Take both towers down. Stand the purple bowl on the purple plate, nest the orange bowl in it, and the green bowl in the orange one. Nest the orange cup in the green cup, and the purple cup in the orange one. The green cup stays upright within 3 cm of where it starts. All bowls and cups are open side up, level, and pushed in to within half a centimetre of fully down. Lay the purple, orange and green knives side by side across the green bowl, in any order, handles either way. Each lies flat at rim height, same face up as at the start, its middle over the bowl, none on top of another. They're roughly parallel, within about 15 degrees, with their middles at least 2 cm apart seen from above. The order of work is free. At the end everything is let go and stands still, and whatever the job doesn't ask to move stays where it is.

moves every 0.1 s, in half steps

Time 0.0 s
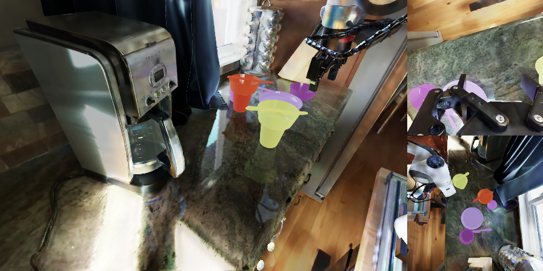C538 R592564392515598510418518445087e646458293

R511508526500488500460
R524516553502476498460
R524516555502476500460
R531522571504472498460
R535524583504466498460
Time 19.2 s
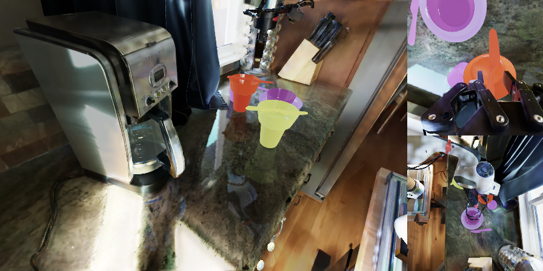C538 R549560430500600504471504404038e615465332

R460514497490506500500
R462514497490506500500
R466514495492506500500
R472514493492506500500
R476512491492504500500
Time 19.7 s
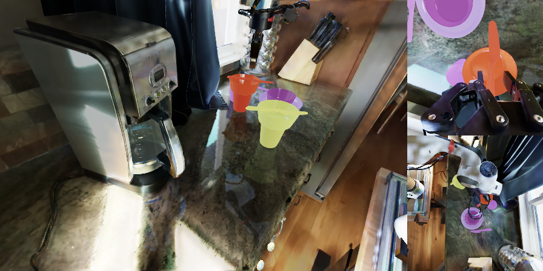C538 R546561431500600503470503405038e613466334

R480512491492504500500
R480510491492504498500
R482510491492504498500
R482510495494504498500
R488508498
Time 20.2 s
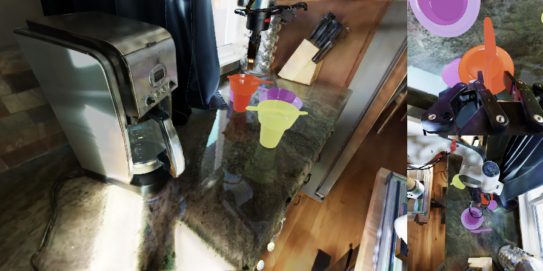C538 R543562430500600500469500405038e612467335

R494504500
hold
R504498502
R506496500
R504498500
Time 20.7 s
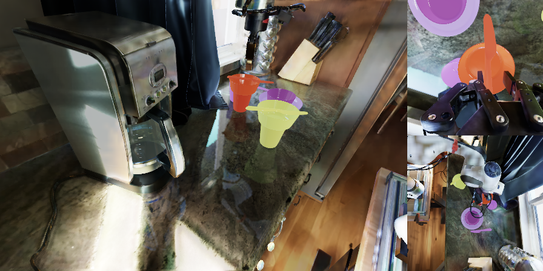C538 R543562430500600499468499405038e611468336

R504498498
R502498496
R502498496
R502498496
R502498498
R504498498
R504524498
R504546498
R504562498
R500566502
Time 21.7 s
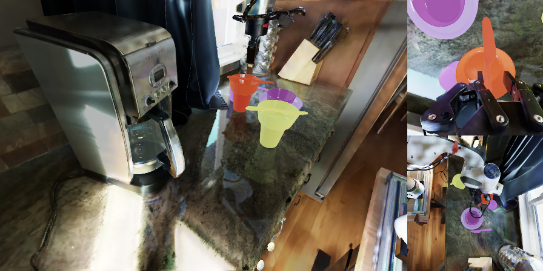C538 R544567429501600498468499405038e610468336

R498554506
R496538508
R494526508504500504500
R494518508504498504500
R494514508504498504500
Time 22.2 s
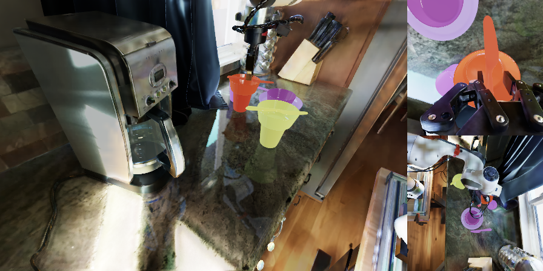C538 R544571429502600498468499405038e610469337

R496512506
R496510506
R496510506
R496510506
R496508504502498504462
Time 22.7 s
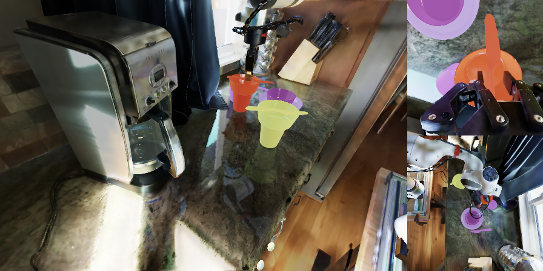C538 R544572429501600499468499405036e610469337

R498506502502498502462
R498502502500498502464
R500500502500498500474
R500498500500500500484
R500498500500500500485
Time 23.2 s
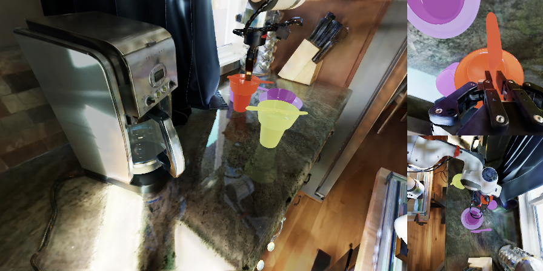C538 R543573430500600500468500405014e610469337

R500496500500500500485
R500496500500500500485
R502478494
R504458488500498500490
R504458488
R505466486
R508480488
R510490488
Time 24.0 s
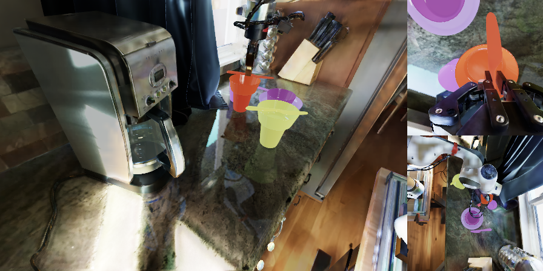C538 R543568429498600501469501405014e611468335

R510496490
R510496490
R508496492
R506494496
R504494498
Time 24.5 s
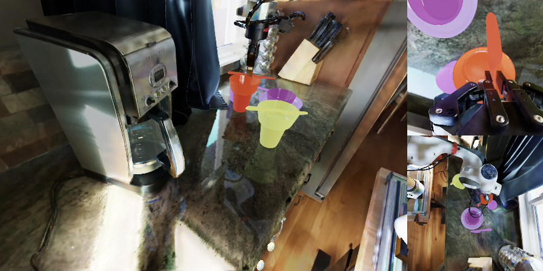C538 R543568428499600499469499405014e611468335

R504496500
hold
hold
hold
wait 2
R505498472500498500490
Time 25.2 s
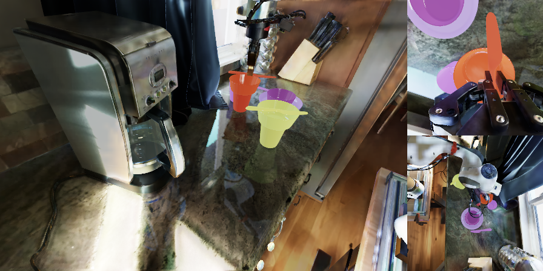C538 R544567428500600500470500405014e612467334

R512492444
R512490440500496500490
R515486425
R517484415502496502490
R513488429
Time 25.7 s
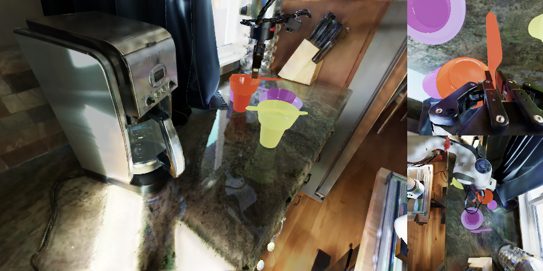C538 R546566417501600498474498404014e616463328

R513488423504498502490
R515490419504498504490
R510494438506500504490
R511492430506500504490
R513490423506500504490
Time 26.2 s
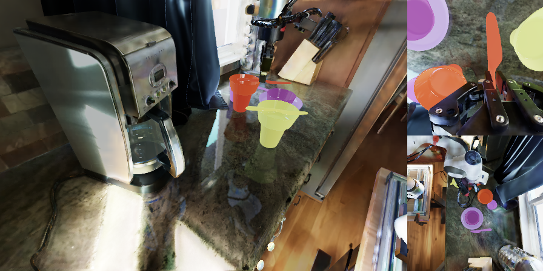C538 R549564403502600498477498403014e623459319

R508492438504500504490
R509492432504500504490
R511492426504500506490
R508494440504500506490
R508500438506500506490
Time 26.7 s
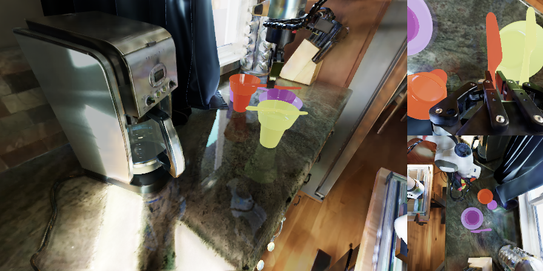C538 R552563390502600497480498402014e630457311

R506504442506500506490
R506508444504500504490
R502506458504502504490
R499512472504502506490
R495518484504504506490
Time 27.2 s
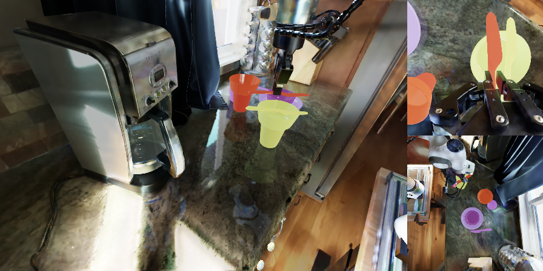C538 R554564381502600498483499401014e635457306

R494524490504504506490
R492524492504504506490
R490520492502504504490
R490518494502504504490
R488516494502504506490
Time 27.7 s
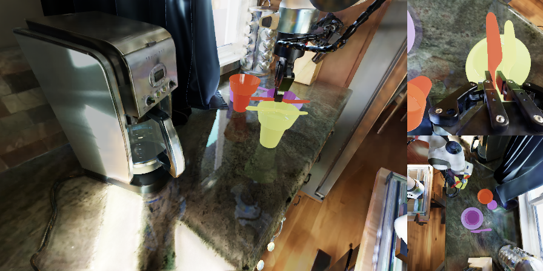C538 R555568379502600498483499401014e636457305

R488516496504504506490
R488512498504504506490
R486506499502504504490
R486502501502504504490
R486500503502506504490
